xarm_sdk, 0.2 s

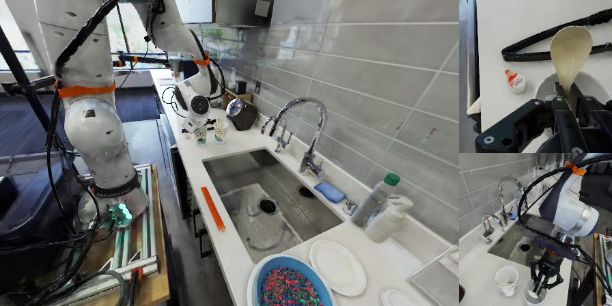R 351 386 305, 13 78 -61, 98 -18 -2, 12. Camera 159 -518 746, 33 75 -57, 93 -37 5
arm.set_servo_cartesian([351.2, 385.9, 304.7, -178.0, -52.5, 78.2])
arm.set_gripper_position(114)

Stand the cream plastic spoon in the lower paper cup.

arm.set_servo_cartesian([361.0, 388.6, 292.7, -179.5, -52.3, 79.4])
arm.set_gripper_position(0)
